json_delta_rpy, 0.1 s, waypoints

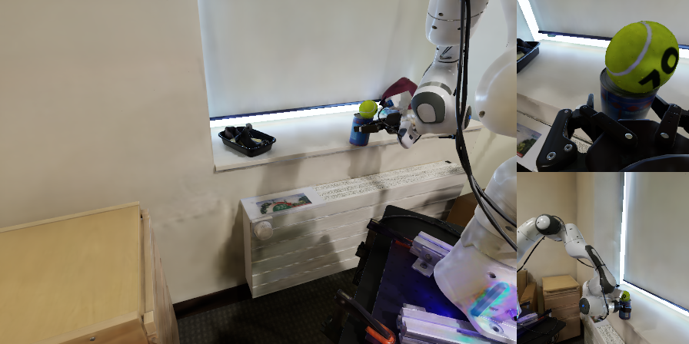R 364 -603 116, 90 -27 -34, -29 -96 -1, 90. Camera 160 458 484, 47 -73 -50, -84 -54 0

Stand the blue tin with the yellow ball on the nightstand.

{"arm": {"position": {"x": 2.5, "y": -5.4, "z": -3.1}, "rotation": {"roll": -0.2, "pitch": 0.4, "yaw": -0.7}, "grip": 0.56}}
